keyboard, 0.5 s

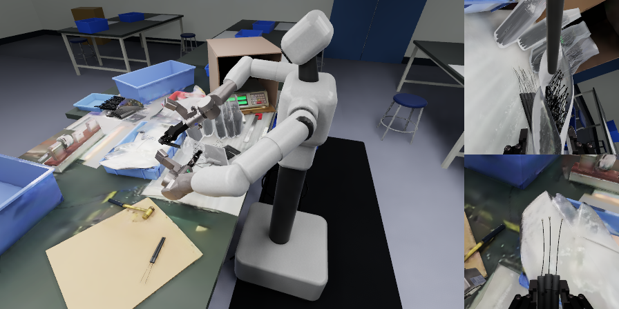R -308 613 912, -82 54 -16, -21 -3 98, 25. L -158 704 910, 22 20 95, 45 -89 8, 44. Camera 818, 0 61 80, 100 0 0

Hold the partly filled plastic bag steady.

R> d3 f4 x25 L> x44
